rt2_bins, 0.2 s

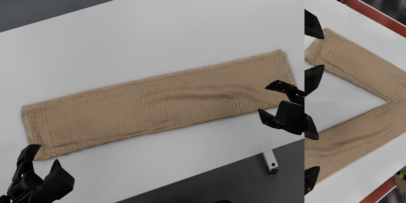R 395 -346 98, 64 26 -72, 72 -52 46, 54. L 423 225 107, 70 -24 -68, -70 -44 -56, 53. Camera 147 41 1084, 32 -10 -94, -31 -95 0

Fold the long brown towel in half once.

0 124 116 121 113 134 134 126 127 124 120 142 136 119 126
